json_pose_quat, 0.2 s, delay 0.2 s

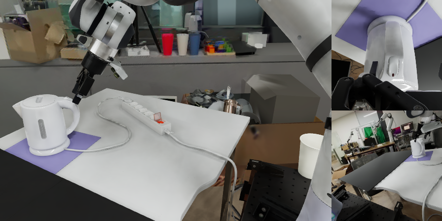R 765 -198 181, 41 38 -83, -69 72 -1, 88. Camera 116 439 529, 39 -82 -42, -90 -43 0
{"arm": {"position": [0.765, -0.198, 0.181], "rotation": [0.274, -0.357, 0.887, 0.104], "gripper": 0.088}}

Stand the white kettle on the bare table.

{"arm": {"position": [0.794, -0.198, 0.156], "rotation": [0.269, -0.357, 0.888, 0.105]}}
